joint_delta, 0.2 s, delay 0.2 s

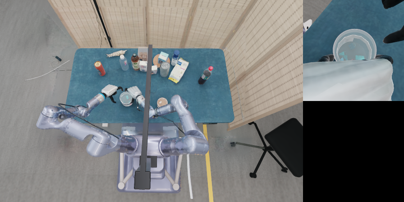R joints 85 -116 20 -73 -19 57 -39, 369 176 79, -22 57 -79, 86 49 12, 93, tips -15 77 133, -22 156 138, -27 79 86, -39 82 70, -56 79 65. L joints -31 -55 -10 -105 84 35 -9, 349 246 139, -23 -52 -82, 91 -41 0, 95, tips 14 76 133, 26 158 138, 30 80 88, 41 82 68, 57 79 64. Camera -34 -14 1213, 31 1 -95, 4 -100 0

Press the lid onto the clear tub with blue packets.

R567522497532621441469483t500500500i500500500 L500500500500500500500506t500501500i500499500
